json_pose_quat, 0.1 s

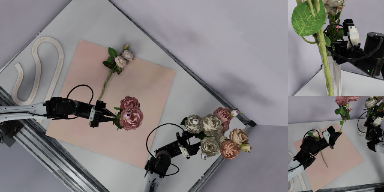R 554 -345 280, 91 -40 14, 37 91 18, 45. L 392 -52 348, 45 -89 2, -89 -45 -9, 4. Camera 460 -122 1350, 6 5 -100, 66 -75 0
{"right": {"position": [0.554, -0.345, 0.280], "rotation": [0.750, 0.195, 0.626, -0.086], "gripper": 0.045}, "left": {"position": [0.392, -0.052, 0.348], "rotation": [0.347, 0.577, -0.394, 0.625], "gripper": 0.004}}

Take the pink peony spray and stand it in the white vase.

{"right": {"position": [0.511, -0.322, 0.274], "rotation": [0.739, 0.177, 0.646, -0.072], "gripper": 0.046}, "left": {"gripper": 0.000}}
